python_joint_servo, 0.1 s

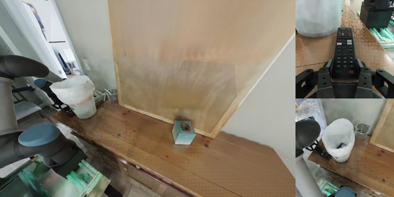R joints -123 -43 81 -69 -113 166, 233 418 22, -10 -88 -47, -99 12 0, 39. Camera 2 -562 639, 74 34 -58, 45 -89 5
arm.servo_j([-2.155, -0.747, 1.412, -1.203, -1.978, 2.906])
arm.gripper.move(0.039)

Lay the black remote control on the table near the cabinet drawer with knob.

arm.servo_j([-2.158, -0.766, 1.359, -1.148, -1.980, 2.891])
arm.gripper.move(0.000)
